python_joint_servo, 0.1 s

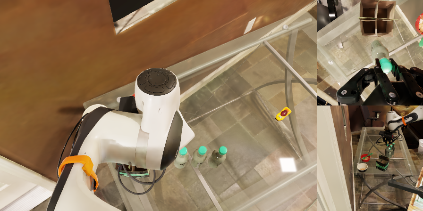R joints -3 -5 -7 -129 -3 124 84, 501 -101 250, -1 0 -100, 100 -5 -1, 26. Camera 266 -104 958, 45 1 -89, 2 -100 -1
arm.servo_j([-0.059, -0.089, -0.130, -2.244, -0.047, 2.163, 1.474])
arm.gripper.move(0.026)

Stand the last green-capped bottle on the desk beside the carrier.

arm.servo_j([-0.062, -0.037, -0.137, -2.282, -0.032, 2.262, 1.432])
arm.gripper.move(0.000)
